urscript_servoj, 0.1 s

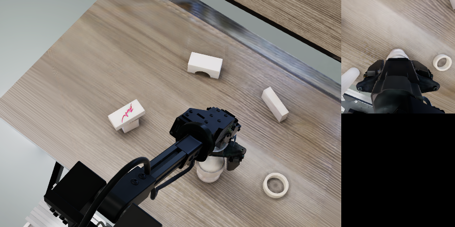R joints -2 1 37 1 50 -32, 255 -4 66, 3 -1 -100, 49 -87 2, 56. Camera -11 -110 843, 35 24 -91, 58 -82 0
servoj([-0.0361, 0.0258, 0.6478, 0.0106, 0.8704, -0.5592])
rq_move(0)

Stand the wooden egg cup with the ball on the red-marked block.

servoj([-0.0320, 0.0502, 0.6496, 0.0151, 0.8599, -0.5728])
rq_move(8)
